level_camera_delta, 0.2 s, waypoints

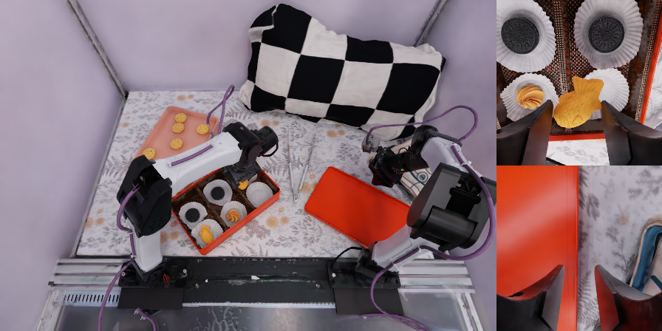R 402 783 411, -41 86 29, 55 -2 84, 34. L -35 747 392, -20 93 31, 81 -2 59, 47. Camera 857, -2 86 51, 100 2 0

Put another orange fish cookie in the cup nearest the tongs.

R500500500500500500499 L535507489499498502493
